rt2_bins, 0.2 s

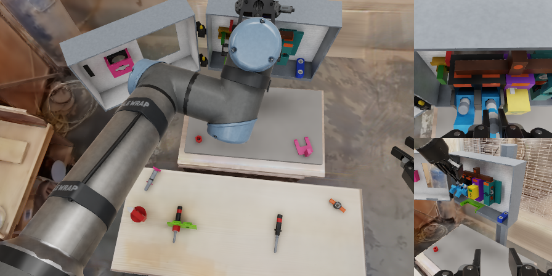R 448 -280 1215, 74 53 -41, 58 -82 0, 34. L 695 16 1168, 56 -7 -83, -11 -99 1, 13. Camera 247 80 1769, 35 5 -94, 5 -100 -3

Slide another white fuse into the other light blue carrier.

0 128 128 128 128 128 128 156 129 128 127 128 128 128 255
